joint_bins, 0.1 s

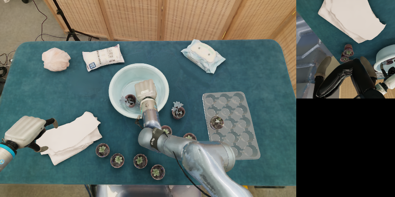R joints 97 -110 8 -50 21 47 -60, 529 -10 55, -4 25 -97, 98 19 0, 61, tips -21 88 126, -36 139 144, -29 81 87, -42 78 75, -55 82 61. L joints 2 -58 -56 -105 127 3 -29, 359 327 177, -18 -49 -85, 94 -33 0, 67, tips 33 81 127, 49 137 137, 46 76 89, 53 76 66, 69 76 56. Camera 209 -26 859, 37 0 -93, -6 -100 -2

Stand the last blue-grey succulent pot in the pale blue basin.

128 128 128 128 128 128 128 172 128 128 128 128 128 128 128 128 128 128 128 128 128 128 128 128 128 128 128 128 128 128 198 128 128 128 128 128 128 128 128 128 128 128 128 128 128 128
